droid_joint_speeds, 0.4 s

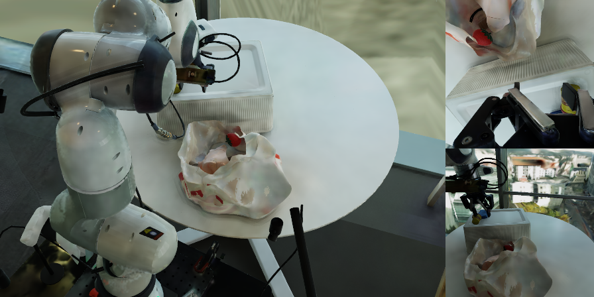R joints 6 2 12 -133 -7 145 5, 535 167 234, 20 0 -98, -30 95 -6, 61. Camera -307 -410 1200, 55 31 -77, 50 -87 1

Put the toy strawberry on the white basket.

[-0.11, -0.22, -0.04, -0.32, -0.25, 0.16, 0.51, 0.33]
